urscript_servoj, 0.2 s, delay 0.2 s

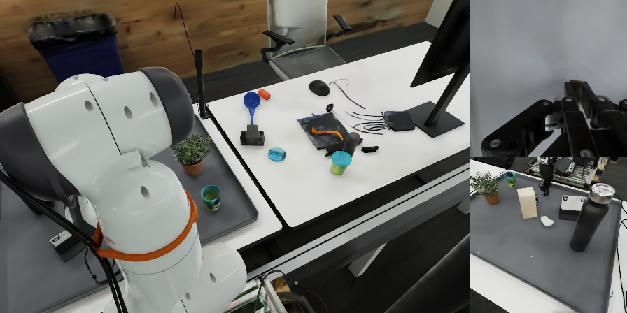R joints 6 3 3 -159 -6 163 102, 382 62 39, 0 0 -100, 100 2 0, 13. Camera -203 -9 892, 61 -30 -73, -44 -90 0
servoj([0.1023, 0.0605, 0.0455, -2.7695, -0.0989, 2.8508, 1.7747])
rq_move(219)

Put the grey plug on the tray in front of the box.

servoj([0.1085, 0.1508, 0.0423, -2.7414, -0.1142, 2.9112, 1.8106])
rq_move(254)
